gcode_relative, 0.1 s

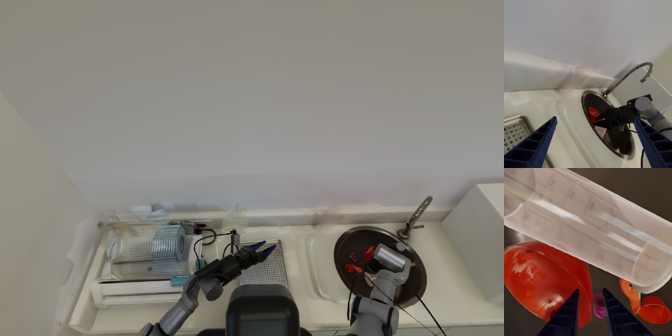R 458 -566 -81, 30 -13 -95, -57 77 -28, 28. L 437 -66 196, 57 -82 -2, -58 -42 70, 89. Camera -86 -21 1191, 69 1 -72, -2 -100 -3

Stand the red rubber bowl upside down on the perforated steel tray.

T1 G91 G1 X-0.3 Y-0.4 Z-0.4 A-0.1 B-0.1 C-0.4 S0.0
T2 G91 G1 X0.0 Y0.0 Z0.0 A0.0 B0.0 C0.0 S88.3
